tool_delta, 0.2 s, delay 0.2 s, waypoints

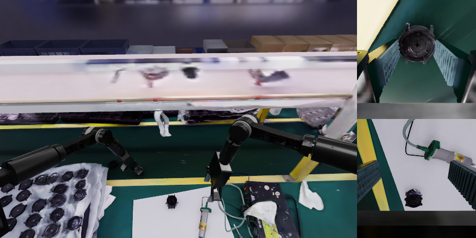R 126 714 352, -17 98 -5, 4 -4 -100, 83. L -221 826 523, 20 96 18, -68 0 73, 44. Base. Camera 840, 0 65 76, 100 0 0

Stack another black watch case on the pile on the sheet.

R501501501500500500501 L490443472495502478486 B500500500
